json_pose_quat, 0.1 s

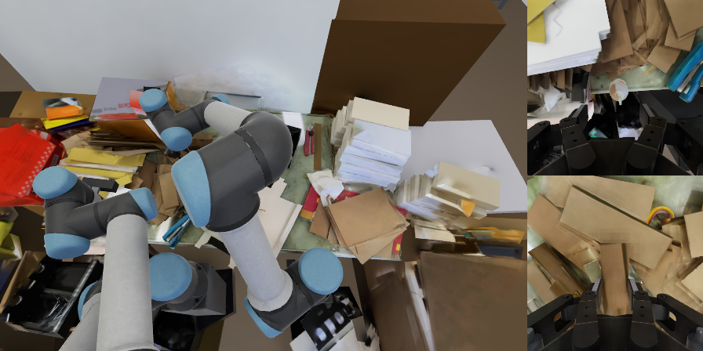R 473 239 70, 2 -6 -100, -85 53 -5, 30. L 168 400 137, 0 0 -100, -16 -99 0, 62. Camera -120 -41 962, 47 -2 -88, -4 -100 1
{"right": {"position": [0.473, 0.239, 0.070], "rotation": [0.004, 0.483, -0.875, 0.031], "gripper": 0.030}, "left": {"position": [0.168, 0.400, 0.137], "rotation": [0.001, 0.997, -0.078, -0.002], "gripper": 0.062}}

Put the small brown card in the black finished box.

{"right": {"position": [0.488, 0.193, 0.103], "rotation": [0.040, 0.393, -0.918, 0.040], "gripper": 0.000}}
